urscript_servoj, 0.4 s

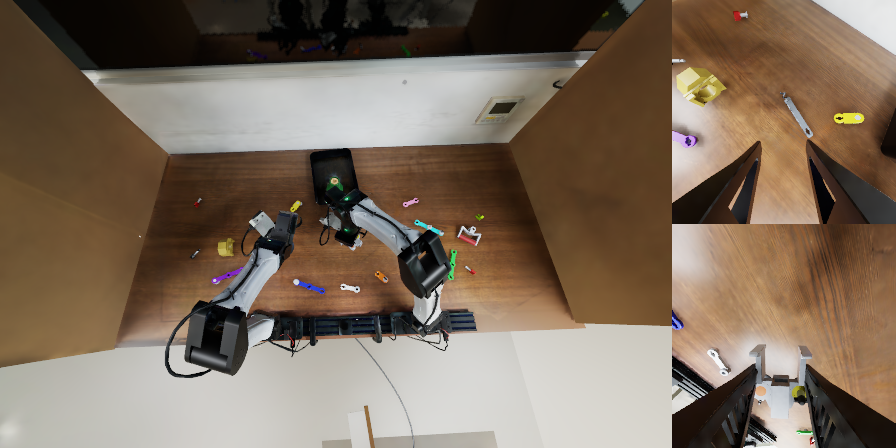R joints 37 115 91 -69 0 -23, 291 -22 94, -6 -3 -100, 88 -48 -4, 46. L joints -16 80 43 -26 -34 -53, 319 254 115, 51 44 -74, 70 -71 7, 47. Camera 28 26 910, 37 0 -93, -4 -100 -1
servoj([0.6453, 2.0136, 1.5854, -1.2051, -0.0068, -0.4083]) # right
rq_move(132) # right
servoj([-0.2775, 1.3878, 0.7490, -0.4467, -0.5976, -0.9335]) # left
rq_move(132) # left

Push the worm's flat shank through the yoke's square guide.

servoj([0.6354, 1.9688, 1.6082, -1.2117, 0.0043, -0.4025]) # right
rq_move(254) # right
servoj([-0.2068, 1.6869, 1.1167, -0.7387, -0.4728, -1.2523]) # left
rq_move(169) # left
